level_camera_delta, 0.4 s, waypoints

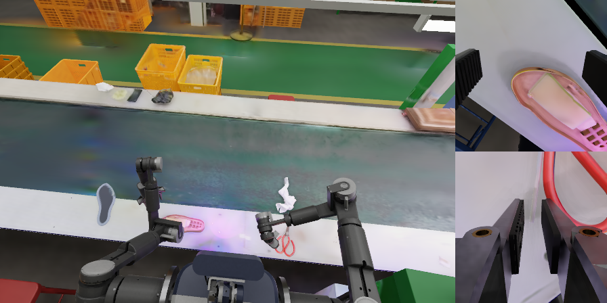R 261 1233 407, 24 94 23, 71 -1 -70, 14. L -374 1122 577, -4 100 -3, 80 5 60, 75. Camera 1301, 2 77 64, 100 -2 0

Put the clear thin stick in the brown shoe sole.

R500500500500500500496 L501501498500500500500
